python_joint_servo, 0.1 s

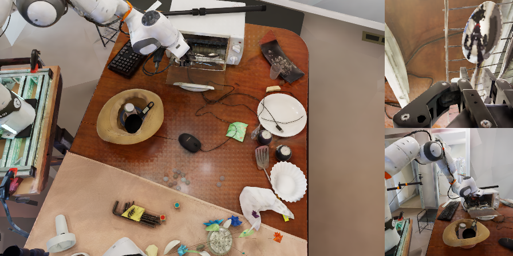R joints 29 54 -8 -94 18 178 23, 731 268 87, 46 13 -88, 21 95 25, 24. Camera 660 -554 1078, 4 43 -90, 100 -8 0
arm.servo_j([0.506, 0.946, -0.136, -1.647, 0.315, 3.098, 0.406])
arm.gripper.move(0.024)

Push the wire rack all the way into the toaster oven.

arm.servo_j([0.502, 0.937, -0.132, -1.652, 0.317, 3.097, 0.405])
